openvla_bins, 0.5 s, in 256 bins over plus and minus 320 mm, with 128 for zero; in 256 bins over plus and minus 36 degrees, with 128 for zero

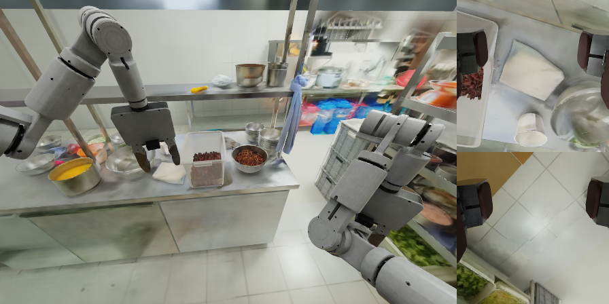R 457 330 606, 2 81 58, -75 -38 55, 101. L -279 52 658, -9 64 77, -94 20 -28, 102. Base. Camera 683, -1 -82 -58

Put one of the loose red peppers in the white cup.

128 128 128 128 128 128 255 128 128 128 128 128 128 255 133 119 124
